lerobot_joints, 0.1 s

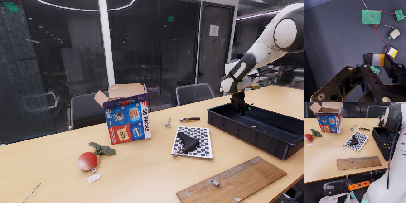R joints -17 41 -16 -92 -14 137 -89, 589 -430 122, -8 -37 -92, -94 35 -6, 30. Camera 106 480 506, 83 -46 -32, -49 -87 -2
{"j1.pos": -17.4, "j2.pos": 40.7, "j3.pos": -16.4, "j4.pos": -91.5, "j5.pos": -14.3, "j6.pos": 137.1, "j7.pos": -89.2, "grip.pos": 34}

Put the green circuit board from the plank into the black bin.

{"j1.pos": -20.0, "j2.pos": 48.6, "j3.pos": -14.5, "j4.pos": -85.8, "j5.pos": -12.5, "j6.pos": 139.7, "j7.pos": -91.1, "grip.pos": 0}
